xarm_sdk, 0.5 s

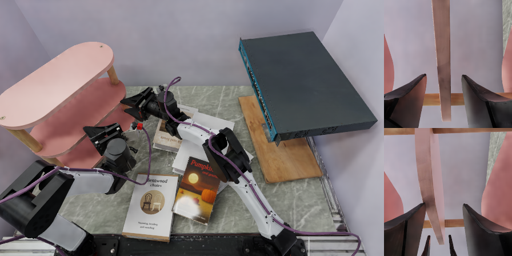R 485 213 171, 48 88 -4, -3 -3 -100, 48. L 344 311 189, 77 64 -1, -1 1 -100, 47. Camera -89 -44 844, 57 1 -82, 0 -100 -1
right.set_servo_cartesian([485.5, 213.4, 171.1, -92.2, 0.8, -28.5])
right.set_gripper_position(460)
left.set_servo_cartesian([344.4, 310.7, 189.4, -90.3, 0.8, -50.4])
left.set_gripper_position(455)

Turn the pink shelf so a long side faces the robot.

right.set_servo_cartesian([490.6, 246.1, 181.4, -90.7, 0.1, -29.0])
right.set_gripper_position(45)
left.set_servo_cartesian([369.8, 327.1, 186.1, -90.6, 0.7, -51.9])
left.set_gripper_position(25)
